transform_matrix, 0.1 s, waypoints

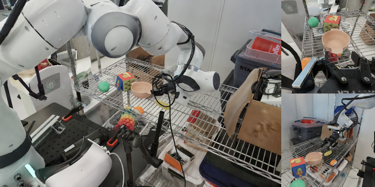R 663 -86 91, 14 85 -50, 99 -17 0, 66. Camera -96 -539 655, 67 49 -56, 59 -81 0
matrix: 0.087 0.986 0.144 0.663 0.494 -0.168 0.853 -0.086 0.865 -0.002 -0.502 0.091; gripper: 0.066

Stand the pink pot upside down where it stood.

matrix: 0.083 0.986 0.147 0.663 0.488 -0.169 0.856 -0.085 0.869 0.001 -0.495 0.090
